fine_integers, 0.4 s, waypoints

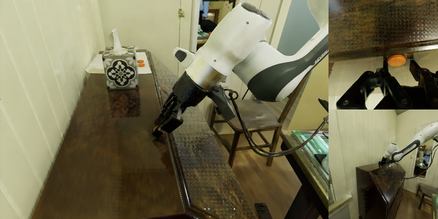R 690 154 405, 56 2 -83, -3 100 1, 46. Camera 643 598 744, 6 -84 -54, -100 -7 0
69032,15410,40501,-293,25418,223,4582

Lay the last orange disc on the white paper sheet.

68661,15082,40441,-234,25298,42,3943
